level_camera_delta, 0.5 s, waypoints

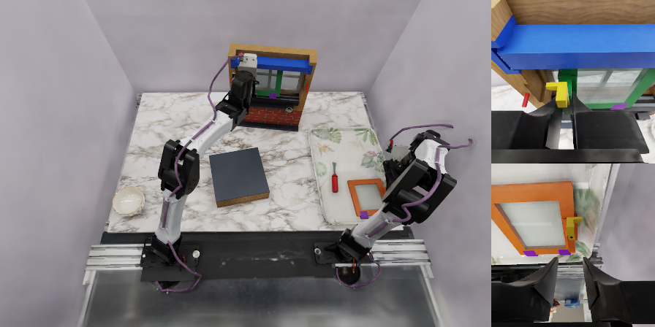R 550 865 383, 2 100 1, 100 -2 3, 37. L 9 687 752, 12 15 98, 99 -1 -12, 12. Camera 949, 0 87 50, 100 0 0

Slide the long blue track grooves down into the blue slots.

R500500500500500500499 L501500508515500499488
